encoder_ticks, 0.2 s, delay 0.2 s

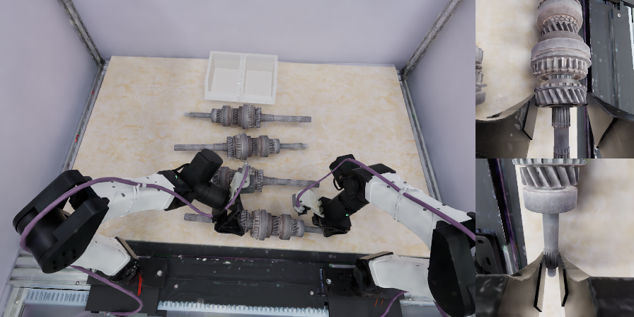R joints 16 77 36 -56 -26 -72, 129 -220 26, -23 40 -89, 97 0 -25, 17. L joints -43 87 35 1 48 15, 139 14 57, -21 -83 -52, -91 -3 41, 67. Camera -81 16 840, 46 2 -89, 4 -100 0
2235,2923,2461,1414,1754,1234,17,1555,3041,2447,2058,2596,2217,67

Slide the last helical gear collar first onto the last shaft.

2241,2924,2463,1412,1755,1262,0,1553,3048,2434,2108,2602,2203,50
